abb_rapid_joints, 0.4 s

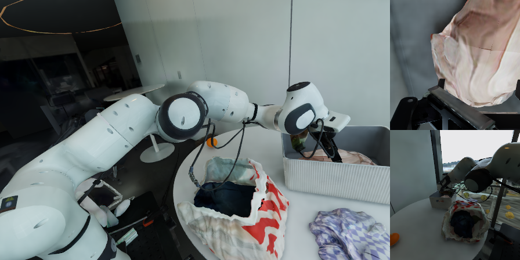R joints 8 69 -27 -54 18 143 42, 877 -138 105, 38 -24 -89, 76 64 15, 88. Camera 205 -387 557, 36 84 -40, 86 -46 -20
MoveAbsJ [7.7,68.7,-27.4,-53.5,17.9,142.7,41.5], vmax, fine, tool0;
g_MoveTo 88.0;

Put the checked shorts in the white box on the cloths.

MoveAbsJ [7.7,68.2,-27.2,-53.8,18.3,142.2,40.8], vmax, fine, tool0;
